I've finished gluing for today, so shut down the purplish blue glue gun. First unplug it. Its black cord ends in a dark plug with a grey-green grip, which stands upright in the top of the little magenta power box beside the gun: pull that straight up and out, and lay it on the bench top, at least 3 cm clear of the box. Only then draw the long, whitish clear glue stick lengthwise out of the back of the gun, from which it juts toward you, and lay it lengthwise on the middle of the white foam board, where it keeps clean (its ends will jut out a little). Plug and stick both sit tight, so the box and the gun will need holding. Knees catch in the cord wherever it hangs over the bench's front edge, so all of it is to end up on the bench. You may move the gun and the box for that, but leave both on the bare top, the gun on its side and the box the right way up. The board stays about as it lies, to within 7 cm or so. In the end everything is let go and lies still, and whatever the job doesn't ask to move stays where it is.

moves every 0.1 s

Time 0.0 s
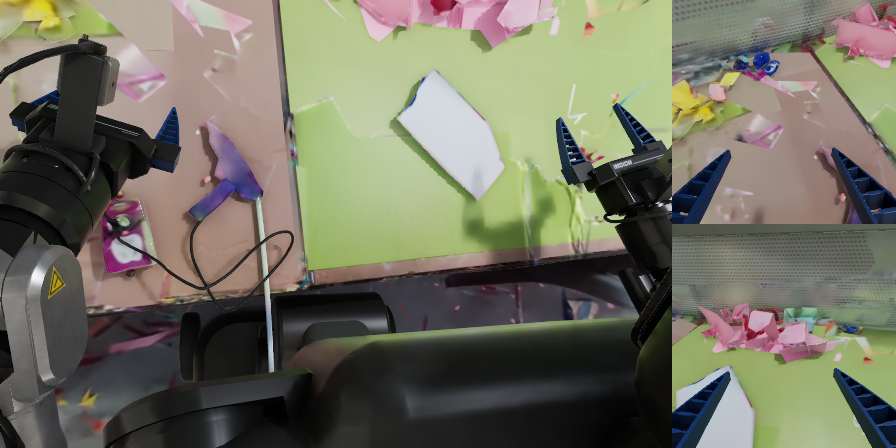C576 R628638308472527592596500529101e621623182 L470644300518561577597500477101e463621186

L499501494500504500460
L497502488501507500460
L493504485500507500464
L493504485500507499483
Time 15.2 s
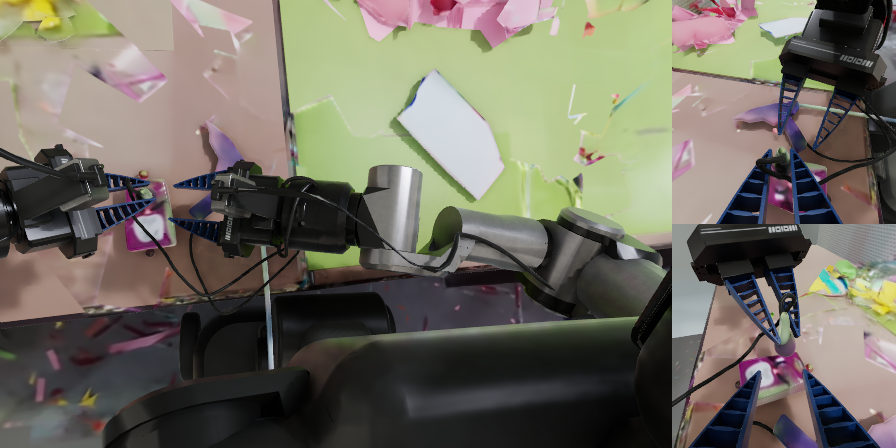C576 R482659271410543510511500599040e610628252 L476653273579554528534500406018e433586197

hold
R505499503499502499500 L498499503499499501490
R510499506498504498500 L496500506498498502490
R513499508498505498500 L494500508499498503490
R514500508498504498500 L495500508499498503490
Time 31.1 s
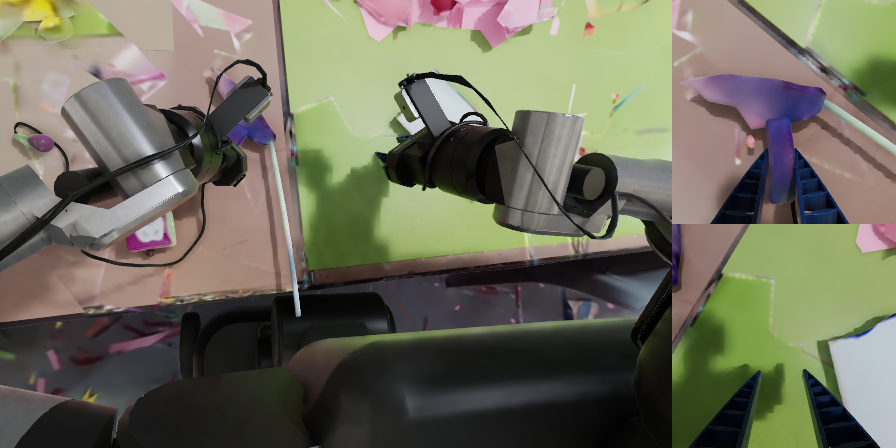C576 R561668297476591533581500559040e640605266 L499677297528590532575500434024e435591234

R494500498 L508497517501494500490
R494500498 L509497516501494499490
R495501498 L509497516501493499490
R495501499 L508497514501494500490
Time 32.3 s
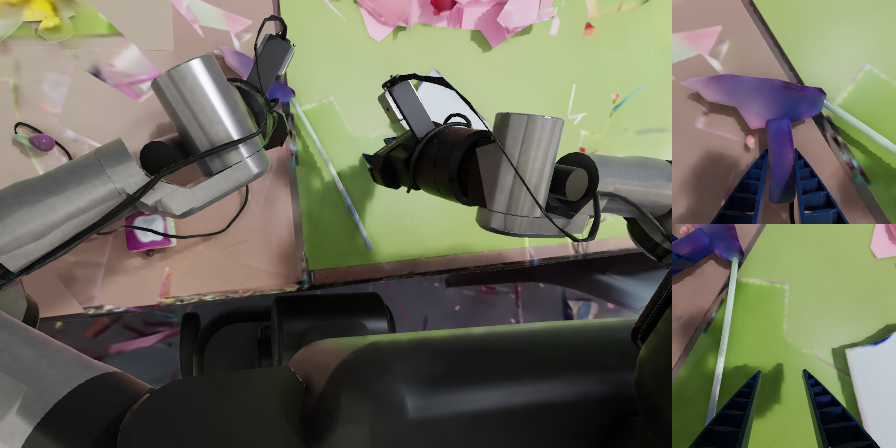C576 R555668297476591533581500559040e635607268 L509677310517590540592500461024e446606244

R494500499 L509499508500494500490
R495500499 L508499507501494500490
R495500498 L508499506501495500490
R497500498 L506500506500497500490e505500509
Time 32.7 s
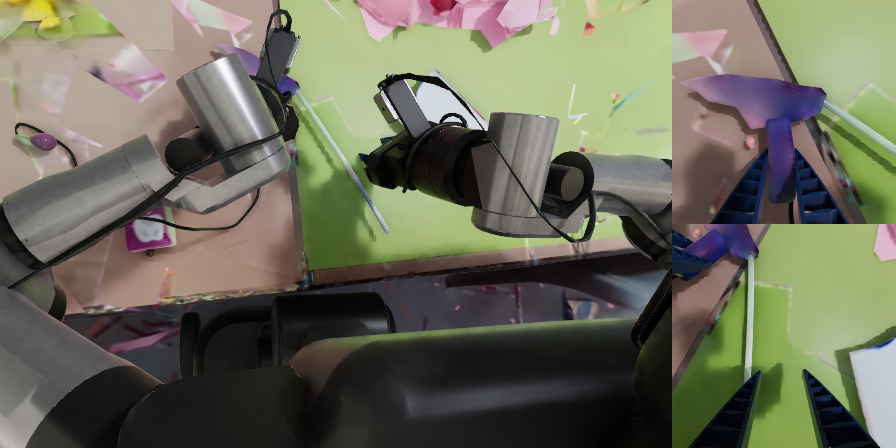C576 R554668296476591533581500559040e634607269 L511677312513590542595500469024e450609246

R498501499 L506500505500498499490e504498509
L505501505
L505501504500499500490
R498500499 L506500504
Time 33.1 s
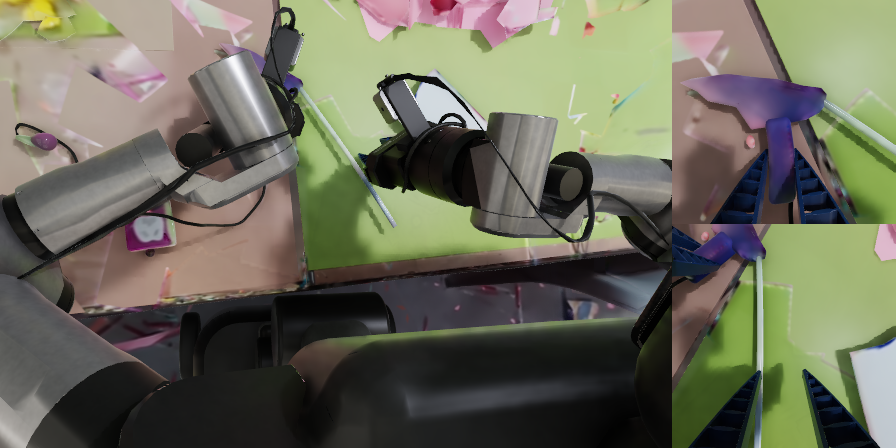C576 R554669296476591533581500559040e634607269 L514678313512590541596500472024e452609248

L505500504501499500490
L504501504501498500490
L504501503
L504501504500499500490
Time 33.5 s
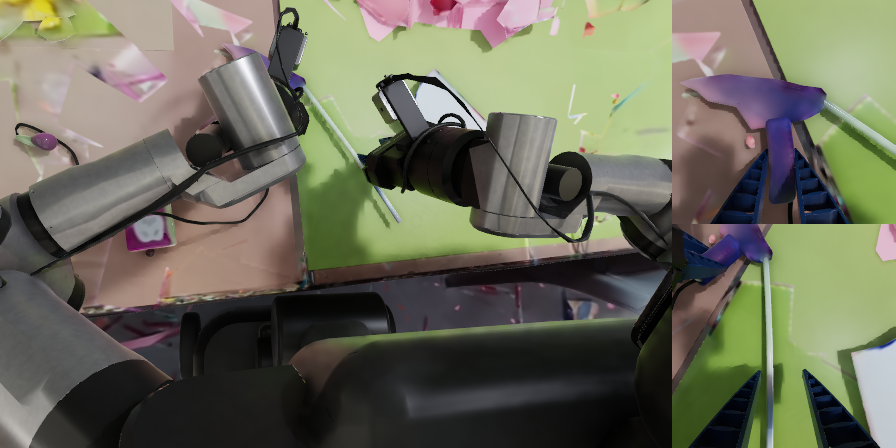C576 R554669296476591533581500559040e634608269 L515679314511590542597500474024e454611249

L504500505
L505500504500498500490
L504501503
L504502503
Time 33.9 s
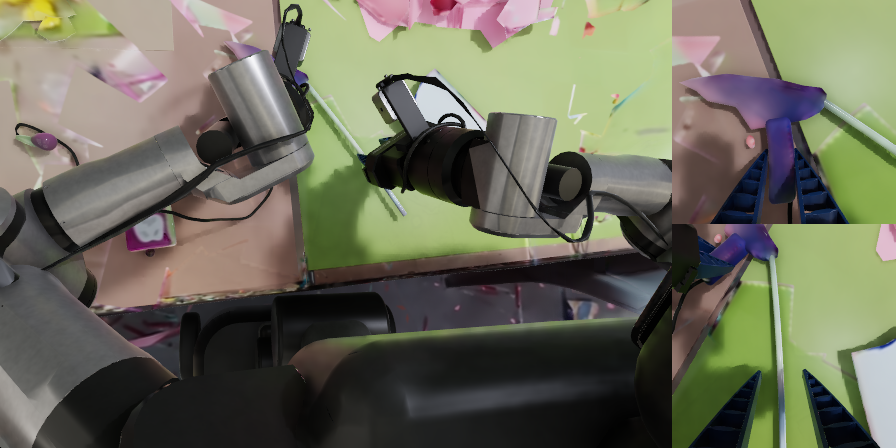C576 R554669296476591533581500559040e634608269 L516679316510590543597500477024e456612250

L503501502500499500490
L502501500
L501501499
L501501499
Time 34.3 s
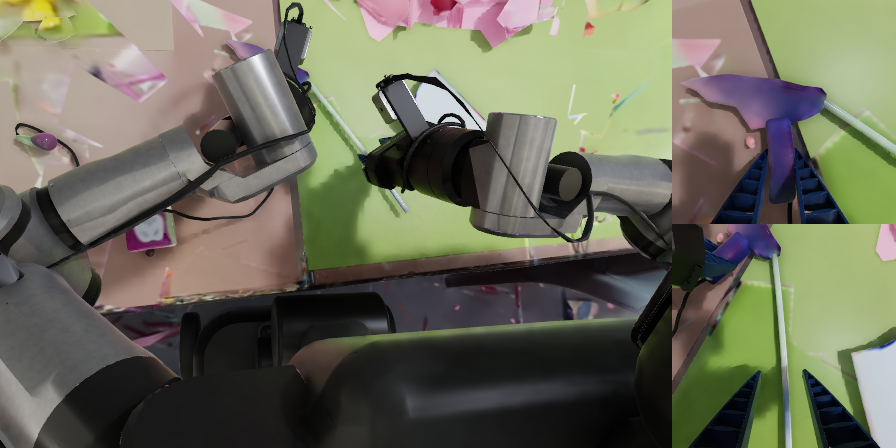C576 R554669296476591533581500559040e634608269 L517679316510590543598500478024e456612250

L501501499
L501501499
L501501499
L501501499
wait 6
R498506502500499500488
R497513505500499500488
R495522508500499500493
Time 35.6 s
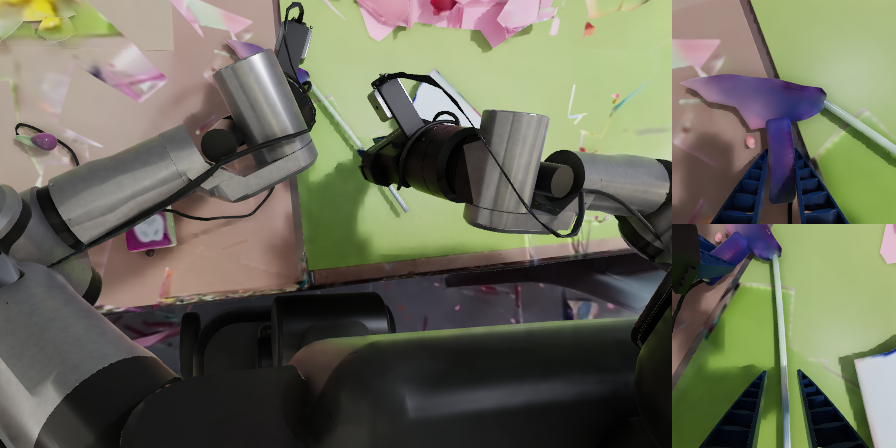C576 R552672298475591533580500560029e633608268 L517679316510590543597500478024e456612251

R494528509
R495525507
R496520506499499500500
R498511503499499500471
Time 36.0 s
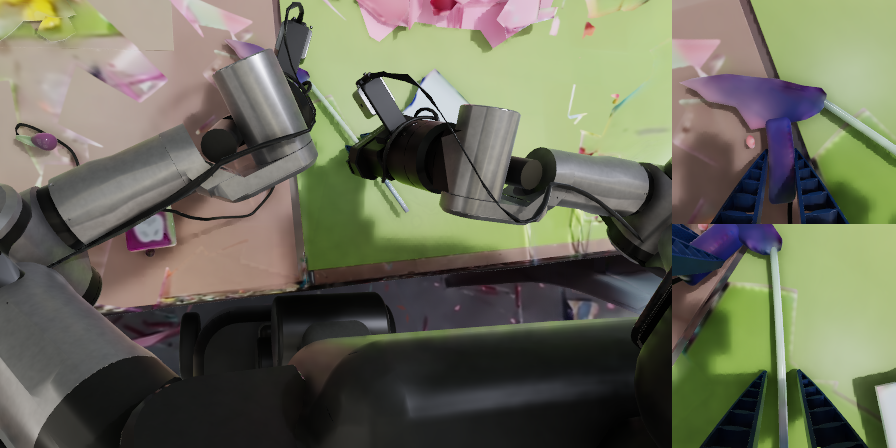C576 R550680302475591533579500561029e631610268 L517679316510590543597500478024e456612251

R500504500499500500471
R500501498500500500485e500504496
R501501499500500500493e500504496
R500501498499501500493
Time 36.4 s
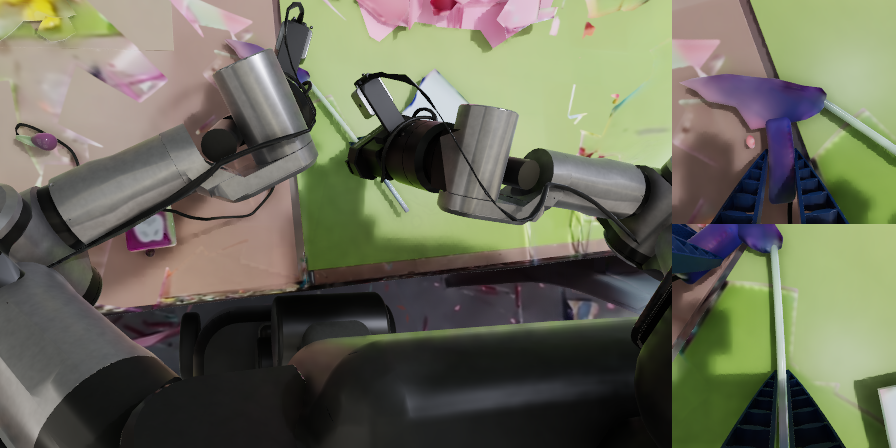C576 R550680302475591532579500562008e630611267 L517679316510590543597500478024e456612251

R500501499499501500493
R503501497
R505501495
R509501490
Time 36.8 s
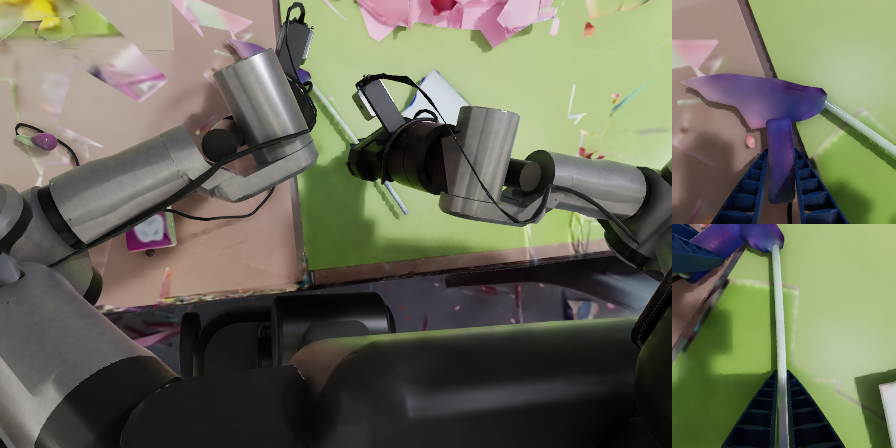C576 R551680301475591532579500561007e631612266 L518679316510590543597500477024e457612251

R512501486
R515498481 L497501500
R517495479 L494501501
R514496483 L493501502
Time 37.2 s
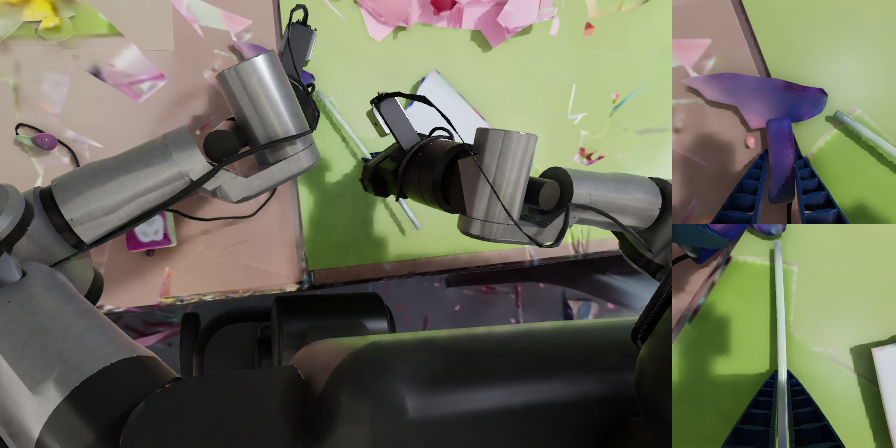C576 R555679294475591532579500561007e636611264 L519679316511590543597499477024e457612251

R507483493e507500496 L494501501
R503470498e502496503 L495501501
R499477502 L496501500
R499490504 L497501500
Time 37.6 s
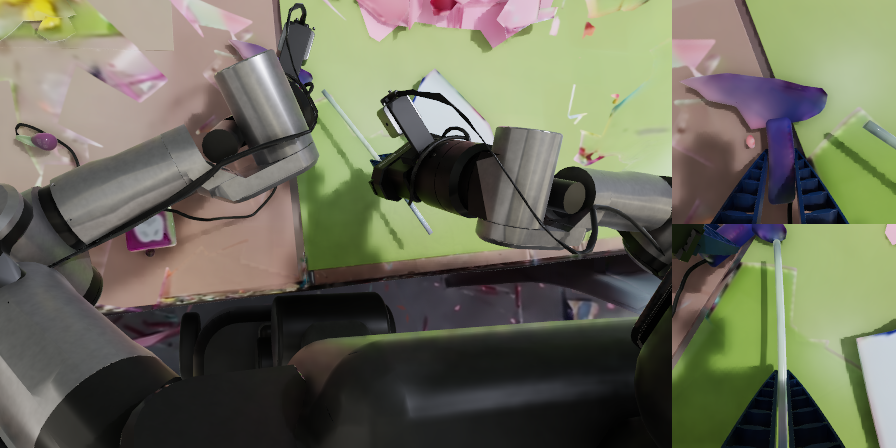C576 R556671293475592531579501561007e637610264 L518679316511590543597500477024e457612251

R501498502 L498501500
R501499502
R501499502
R501499502
R501499502
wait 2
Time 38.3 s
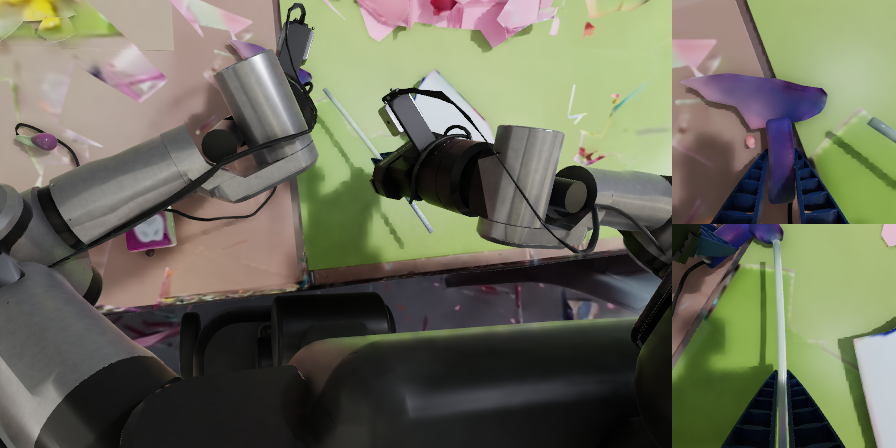C576 R557671293475592532579500561007e637610264 L518679316510590543597500477024e456612251

hold
hold
R506499502501499501493 L499500499500500500528
R511499504501498501493 L499500499500500500528
R515499505501498500493 L500500500500500500523
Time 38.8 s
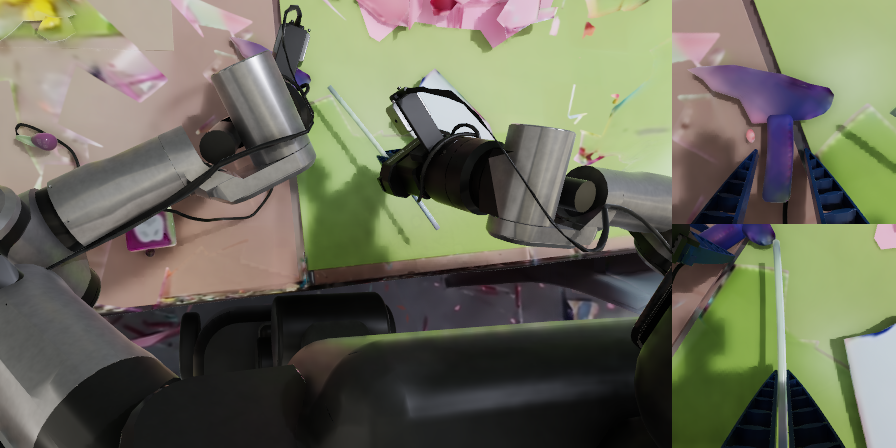C576 R560670294474591532578500563007e641608263 L516680315509590542598500478048e456612250

R514499505 L504498502500501499506
R513499505500498501493 L503498502
R513499505501498501493 L503497502
R515498505501499501493 L502498501
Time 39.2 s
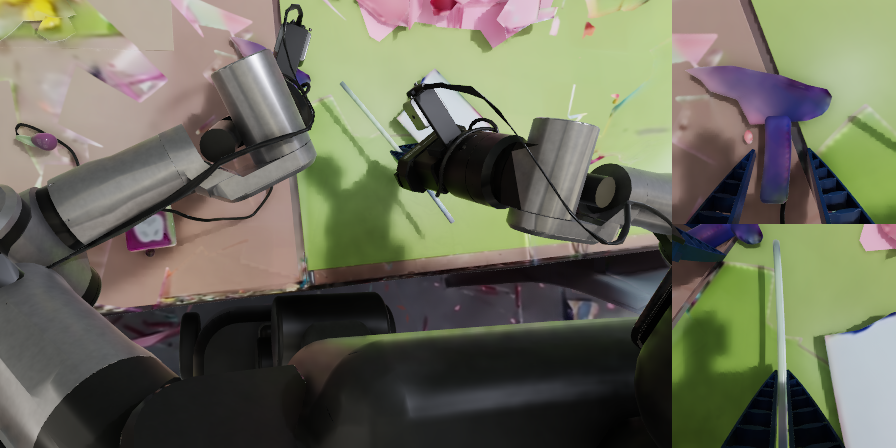C576 R565669297472590533576500565007e647604261 L517680316510590542597500477052e456612250

R514499504500498501493e517485497 L501498501
R514500505500498501493e516485497 Le502504497
R515500506501498500493 Le502505497
R515501506501499500493 L500501498
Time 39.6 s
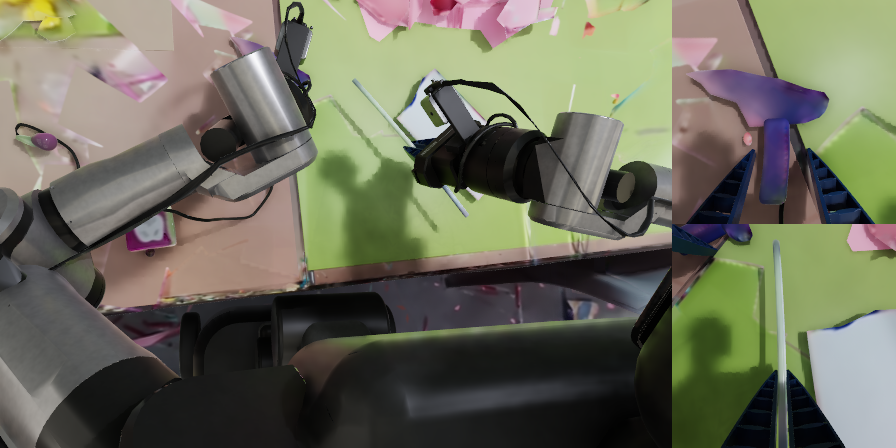C576 R570669299470590533574500567007e653599259 L517680316510590542597500477052e457613250

R514501505501499501493
R514501505500498501493
R515501505500498501493
R516500507
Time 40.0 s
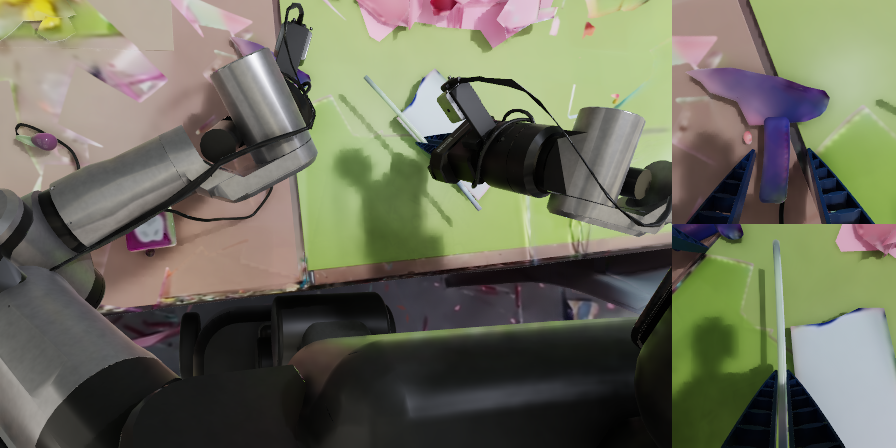C576 R576669301467589533572501569007e658595256 L517680316510590542597500477052e457613250

R511501503
R510501503501499500493 L500497500
R511501504 L500494500
R515502505500499501493 L501492501
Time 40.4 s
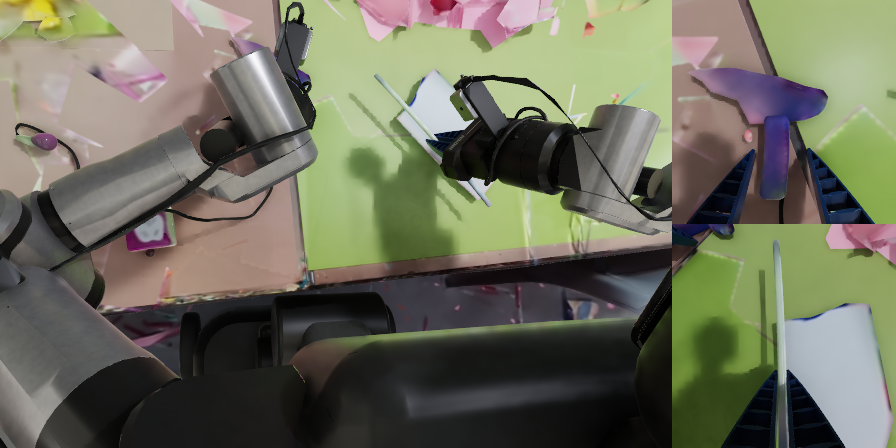C576 R580669302466588533571500571007e661592254 L517679315510590542597500477052e457613250

R515502506500498501493 L500491502
R516502506 L500491502
R515502506501499500493 L500492501
R513502505 L500492501
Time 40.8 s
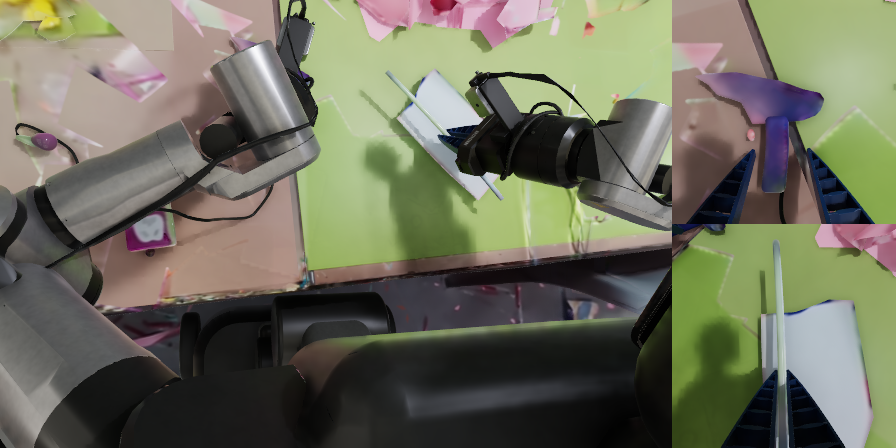C576 R585669305465587533569500572007e664587251 L517676315510590542597500477052e456612251

R512502504500499501493 L500493501
R510501504 L500493501
R508501502 L500496501
R506504501500500500493 L500495502
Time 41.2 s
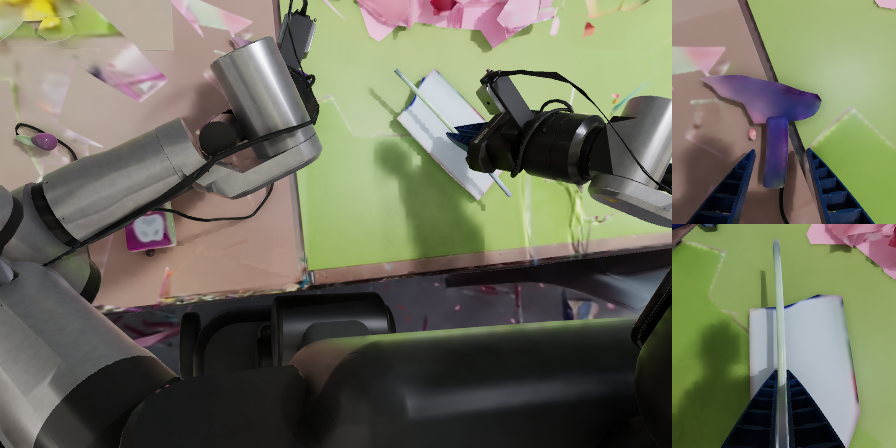C576 R589669306464587533568500573007e666585250 L517674315510590542597500477052e456611251

R505505501501499500493 L500494501
R507507501 L500493501
R506507501500499500493 L500494501e497492505
R506506501 L499494502e496492505
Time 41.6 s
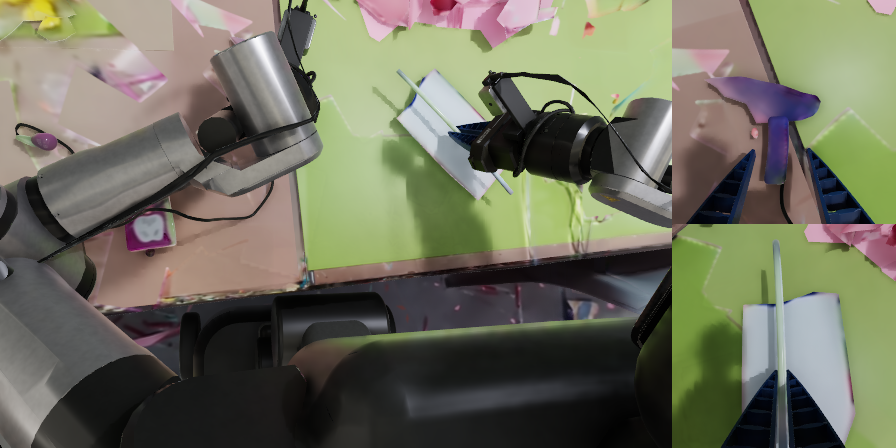C576 R591671307463586534567499574007e666585249 L517672316510590542597500477052e455610252

R505505500 L500495501
R505505500499500501493 L501496500
R504505500 L500496501
R506505500500500500493 L500495501
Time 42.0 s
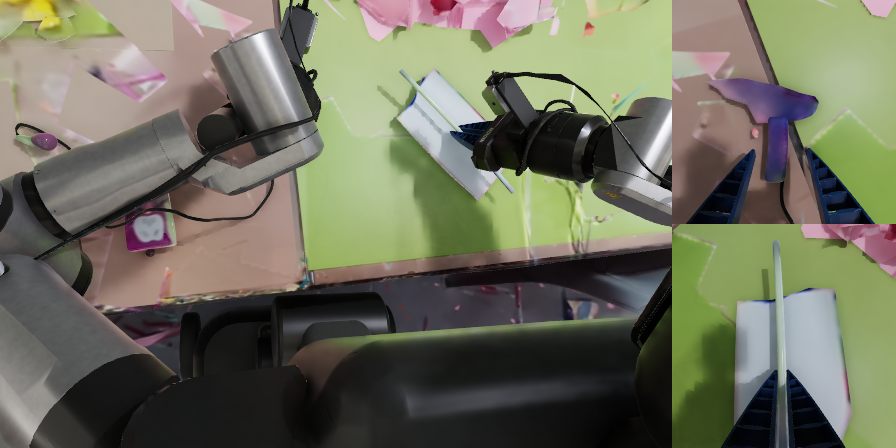C576 R592672308462586534567500575007e667584249 L517670315510590542597500477052e455609253

R504505499 L500495501
R505505500 L500496501
R504505501500499500493 L499496501
R504505500 L500495501
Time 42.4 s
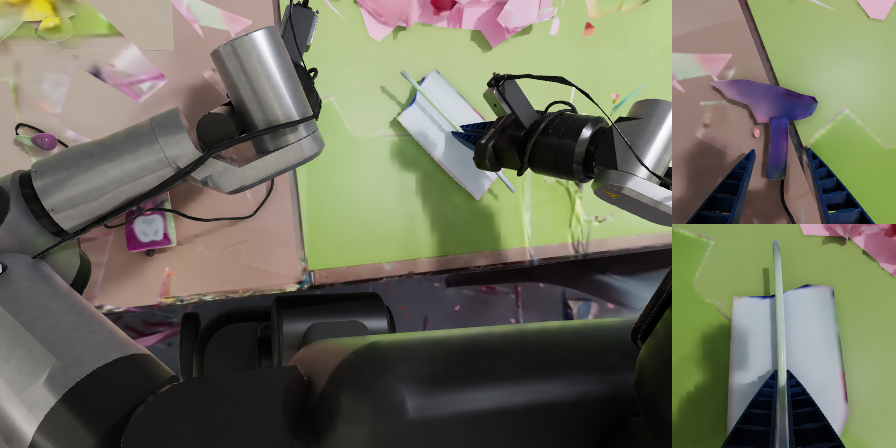C576 R593673308461586534566500575007e667584248 L517669315510590542597500477052e455608253

R505505500 L500495501e498493505
R505505500 L500495501e497492505
R504504500500499500493 L500496501
R503503499 L501498501
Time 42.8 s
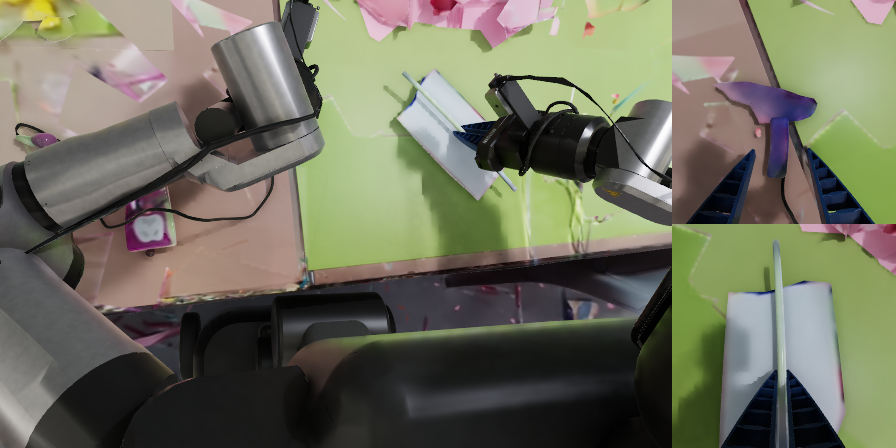C576 R595674308461586534565499576007e667584248 L517667316510590542597500477052e454606254

R502502499
R501502499
R501502499
R500502499
hold
